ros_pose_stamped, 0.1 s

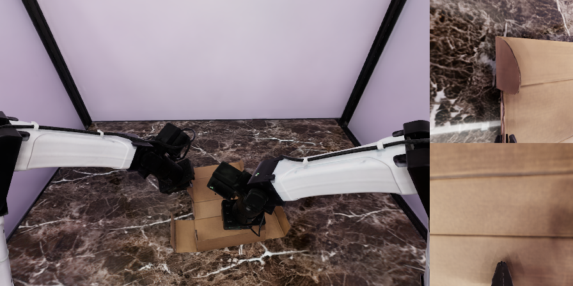R 238 -51 16, 27 14 -95, 11 -99 -11, 0. L 345 85 42, 32 -35 -88, 15 -90 41, 1. Camera -87 1 580, 76 0 -65, 0 -100 -1
right_pose: {position: {x: 0.2377, y: -0.0512, z: 0.0161}, orientation: {x: -0.987, y: -0.048, z: -0.142, w: 0.063}}
right_gripper: {position: 0.0000}
left_pose: {position: {x: 0.3452, y: 0.0855, z: 0.0423}, orientation: {x: 0.963, y: 0.107, z: 0.146, w: 0.197}}
left_gripper: {position: 0.0012}

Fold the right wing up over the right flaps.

right_pose: {position: {x: 0.2350, y: -0.0548, z: 0.0092}, orientation: {x: -0.989, y: -0.049, z: -0.129, w: 0.055}}
left_pose: {position: {x: 0.3383, y: 0.0806, z: 0.0602}, orientation: {x: 0.962, y: 0.099, z: 0.151, w: 0.205}}
left_gripper: {position: 0.0000}
